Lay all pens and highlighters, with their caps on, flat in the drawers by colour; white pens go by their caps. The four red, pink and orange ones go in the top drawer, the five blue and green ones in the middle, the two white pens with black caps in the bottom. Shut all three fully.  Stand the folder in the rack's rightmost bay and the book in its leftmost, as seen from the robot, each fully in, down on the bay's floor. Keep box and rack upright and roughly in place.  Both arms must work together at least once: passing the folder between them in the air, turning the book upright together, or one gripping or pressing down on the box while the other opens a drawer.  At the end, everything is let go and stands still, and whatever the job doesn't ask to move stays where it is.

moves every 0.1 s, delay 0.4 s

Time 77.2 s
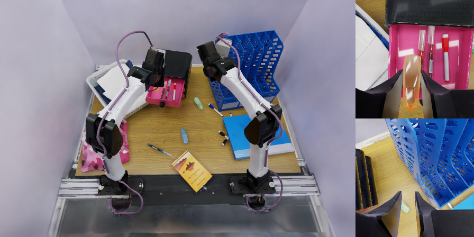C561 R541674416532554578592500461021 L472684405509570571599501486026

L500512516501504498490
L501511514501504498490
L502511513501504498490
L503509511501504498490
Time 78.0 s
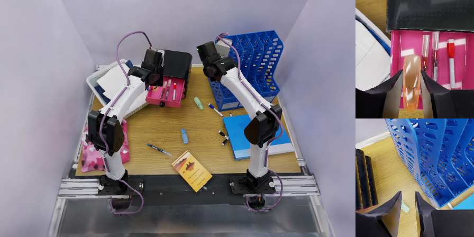C561 R541674416532554578592500461021 L470688409510570570599501485026

L502505505
L502502503
hold
hold
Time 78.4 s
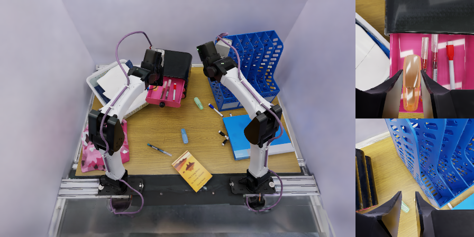C561 R541674416532554578592500461021 L471689410512570571599500483026

hold
hold
hold
L501509503502500499490
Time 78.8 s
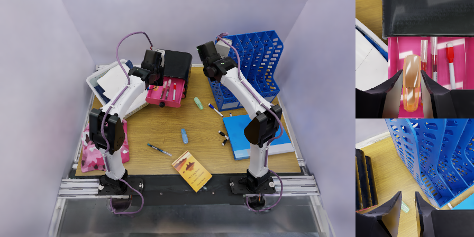C561 R541674416532554578592500461021 L471689411514569571598500481026

L502518508504500498490
L502529506503500498490
L501528505503500499490
L501523504502500499490
L500521502501500500490
L500513502
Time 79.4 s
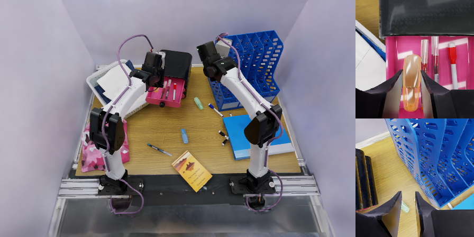C561 R541674416532554578592500461021 L471695412514570570598500481026

L500507502
L500501503501500499514
L500501501500500500511
L500501500500500500509
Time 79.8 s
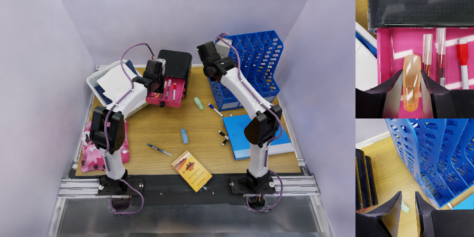C561 R541674416532554578592500461021 L471704411514570570598500481026

L500502500
hold
L500502500
L497491493496500501500
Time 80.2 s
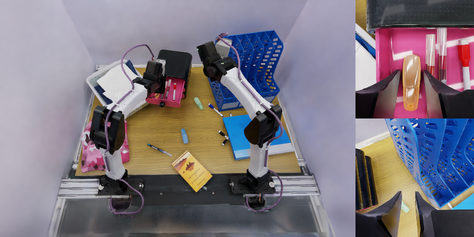C561 R541674416532554578592500461021 L471704411514569571598500481037

L495480487494500502500
L494457482496499502500
L494436479500499500500
L491431470506499498500
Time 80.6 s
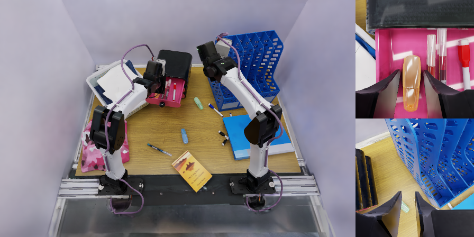C561 R541674416532554578592500461021 L471704412514569571598500481036

L489433459510499497500
L486444451511499497500
L484462447508499498500
L489479458505499499500
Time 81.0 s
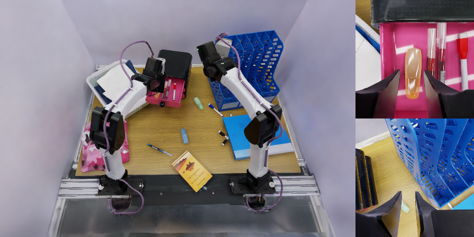C561 R541674416532554578592500461021 L470697408513573567598501481036

L492486460506499499500
L492485460508498498500
L494485468507498498500
L499485479512498496492
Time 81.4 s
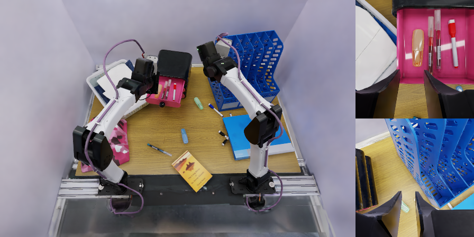C561 R541674416532554578592500461021 L465684396515566574598499481036

L503493490515497494492
L508516495512498495487
L511521502511498495492
L511506509512498494495
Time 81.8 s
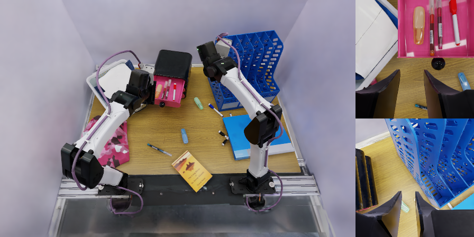C561 R541674416532554578592500461021 L462683384515563576598500480035

L510502510510497495494
L508500508508498496495
L507504505506498497500
L506509503503498498500
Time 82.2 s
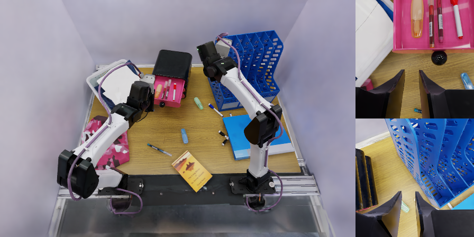C561 R541674416532554578592500461021 L463692381516559579598501479021

L505505502502498498500
L506503502502498498500
L505501502503498498500
L505504501502498498500
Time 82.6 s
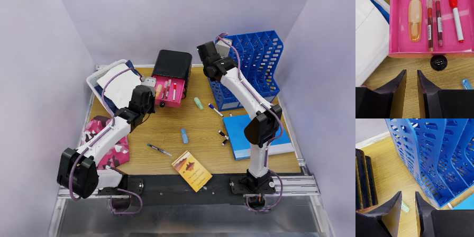C561 R541674416532554578592500461021 L464696383517555582598500480016

L504505501502498498500
L505505501
L505504501502498498500
L505501501502498498500
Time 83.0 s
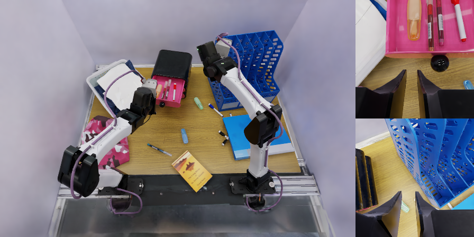C561 R541674416532554578592500461021 L465699383517554582598500480016

L504498501502498498500
L504496500502498498500
L504495500501498498500
L503496500
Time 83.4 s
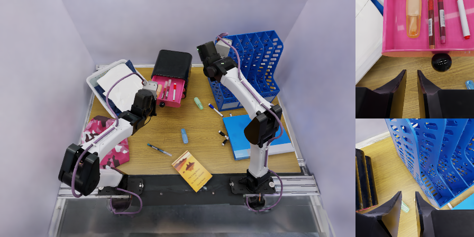C561 R541674416532554578592500461021 L465702383517555582598501480016

L503496499
L503496500
L502496500
L500496501
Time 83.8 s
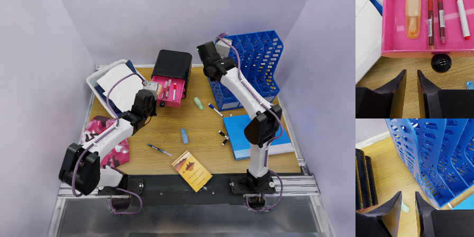C561 R541674416532554578592500461021 L465702383517554582598500480016

L500497501
L500497501
L500497501
L500497501
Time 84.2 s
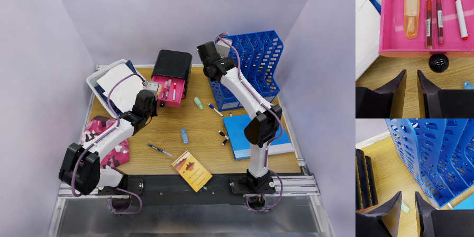C561 R541674416532554578592500461021 L466702383516554583598499481016

L500497501
L500497501
L500497501
L500497501
L499498486501497500500
L498499471500494500500
L497500465500493500500
L508504468499494500500
L517512476498495501500
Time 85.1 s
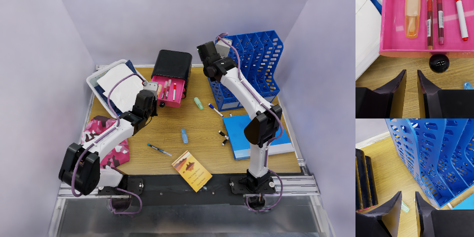C561 R541674416532554578592500461021 L466702383516554583598499482016

L530517481497496502500
L522516487497496502500
L522510500498498501500
L525501511500499500500
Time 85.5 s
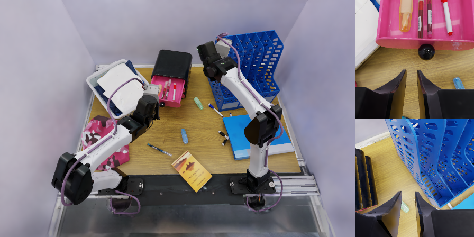C561 R541674416532554578592500461021 L470697376516549586599497484016

L532496516501502499500
L527498526500503500500
L517498536
L509496533501502499500
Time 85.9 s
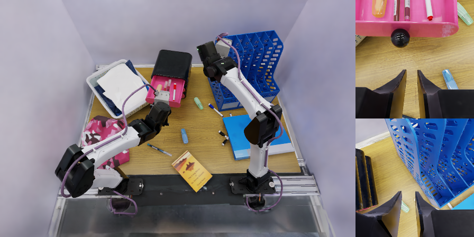C561 R541674416532554578592500461021 L480701372515553583598499483016

L505497534
L506498533
L510497541501503500500
L511499547
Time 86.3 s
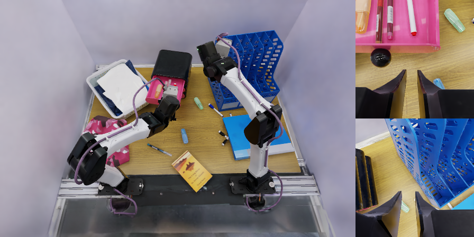C561 R541674416532554578592500461021 L487702378517554582598499481016

L509498543
L508498542
L508498543501502501500
L507497541
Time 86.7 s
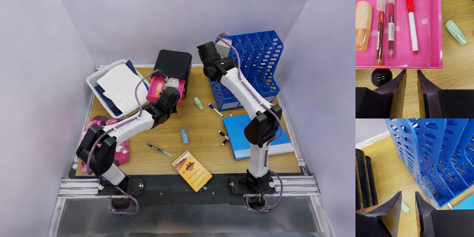C561 R541674416532554578592500461021 L488702389516555582598499481016

L506498543
L504500542
L502501533
L501501528500501501500
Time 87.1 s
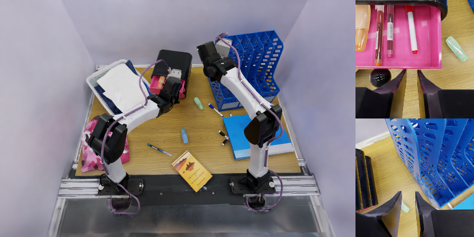C561 R541674416532554578592500461021 L491702402516555582598499481016

L500502521
L501500523501501501500
L500500526
L498502519
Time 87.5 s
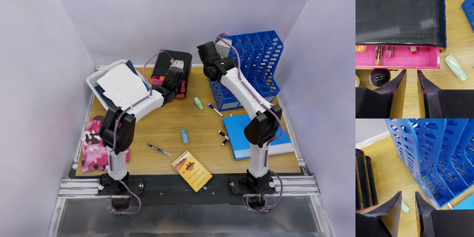C561 R541674416532554578592500461021 L493701414516554583598498482016

L497502512
L494501493
L491499478502501500500
L492501463500505501500
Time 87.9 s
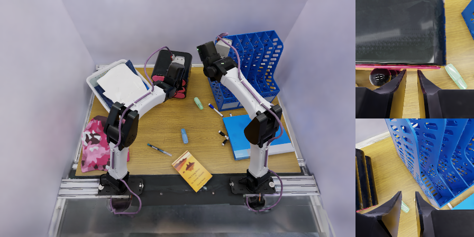C561 R541674416532554578592500461021 L495701420517554583598498482016

L493498451499509502500
L499488451500512501500
L506488449500516501500
L508495446499518502500
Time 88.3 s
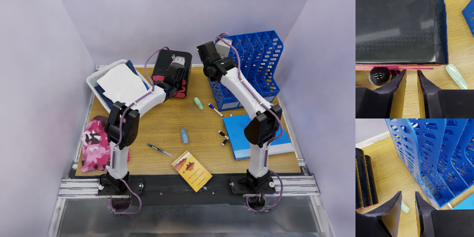C561 R541674416532554578592500461021 L494704418516555582598499481016

L507502445497518503500
L505504455497515503500
L505504454497515503500
L504506450496516504500
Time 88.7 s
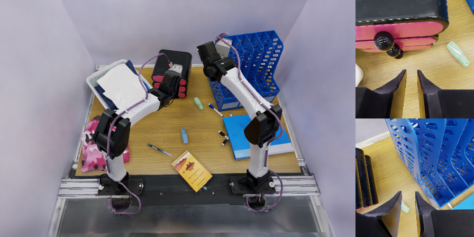C561 R541674416532554578592500461021 L491702404521557579596500474016

L502510442494517506500
L502509451495514505500
L502509451495514505500
L500512449495515506500
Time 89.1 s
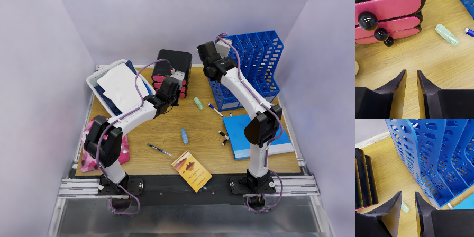C561 R541674416532554578592500461021 L493701393531558575592501462016

L500515442493517507500
L499513451494514506500
L499511451494514506500
L498514449494514506500
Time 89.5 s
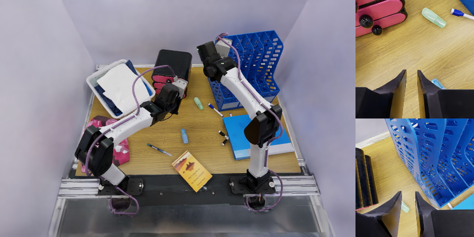C561 R541674416532554578592500461021 L495700380539561569586503449016

L498516441493516507500
L497515451494514506500
L497514452494514506500
L497515451494514507500
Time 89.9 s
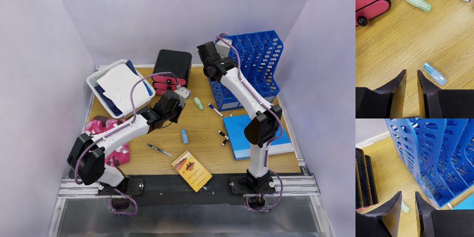C561 R541674416532554578592500461021 L496699369544563564580504440016

L497518442493516508500
L496516453494514507500
L495515454495513506500
L496516453495514506500
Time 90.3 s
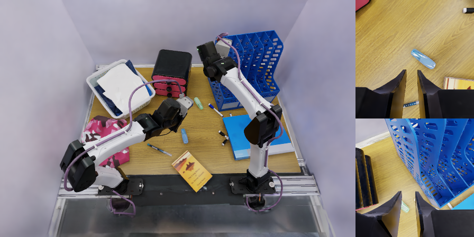C561 R541674416532554578592500461021 L498699357550566556572504431016

L498518444494516507500
L496516456495513506500
L496519458495513506495
L497523456495513506495
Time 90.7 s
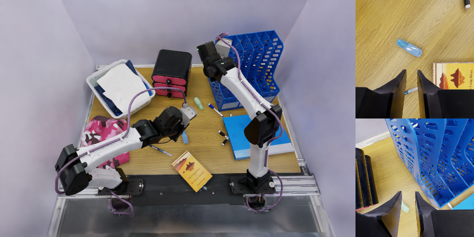C561 R541674416532554578592500461020 L500699345555568548563504423016

L500526447495517506500
L497522458496513505500
L497523462496512504500
L499526462496513504500
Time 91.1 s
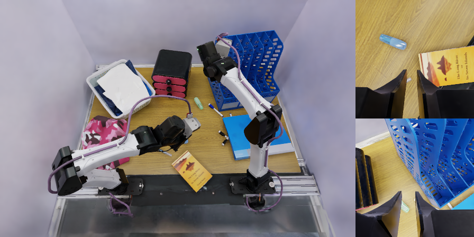C561 R541674416532554578592500461020 L502699333559570540552504415014

L502531453496517505500
L502526463496513503500
L503528466497513503500
L504533467497513503500
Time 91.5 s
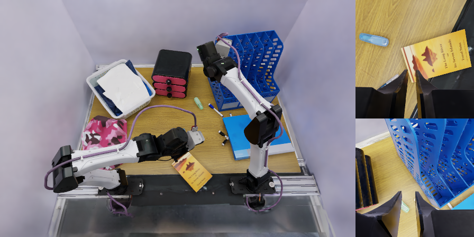C561 R541674416532554578592500461020 L504702322562573530540504408012

L505541460497516504500
L502537467497513504500
L500534471497512505500
L499529475498510504500
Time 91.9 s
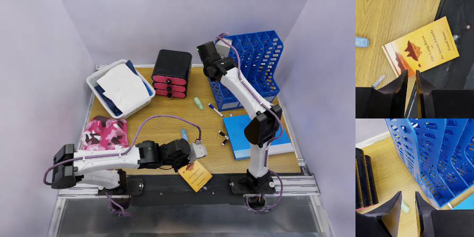C561 R541674416532554578592500461020 L506707311564574520528503404012

L497530475498510505500
L493532476498510506500
L492528482498508505500
L493524484498507504495
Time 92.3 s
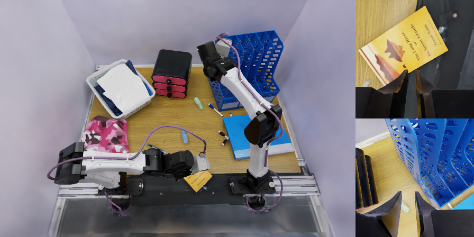C561 R541674416532554578592500461020 L508715303563577512516502401012

L493522485498507504495
L492521486499507504500
L491522486499507505500
L490522487499506505500
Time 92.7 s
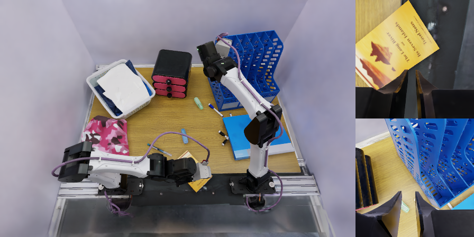C561 R541674416532554578592500461020 L509720298561579507510501400011

L490522487499506505500
L489521488499506505500
L489519490499505504500
L489516492499504504500
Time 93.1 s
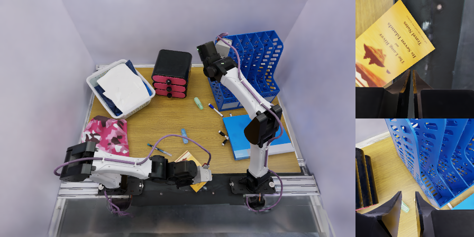C561 R541674416532554578592500461020 L509722295561579505507501400004

L489515493499504504500
L489515493499504504500
L489515493499504504500
L490513494499503504500
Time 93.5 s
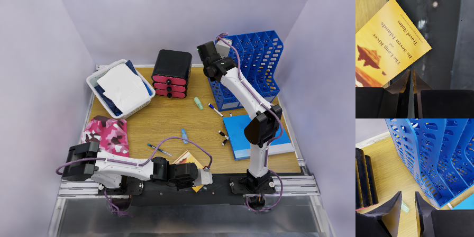C561 R541674416532554578592500461020 L509724294560580503504501400004

L494508496499502502500
L498503499
hold
hold
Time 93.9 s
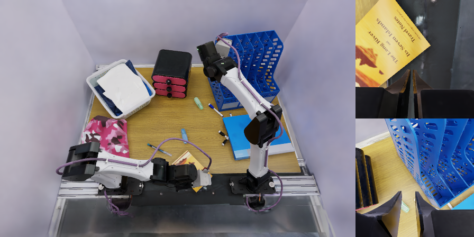C561 R541674416532554578592500461020 L508726293558581502503500400004

hold
hold
hold
hold
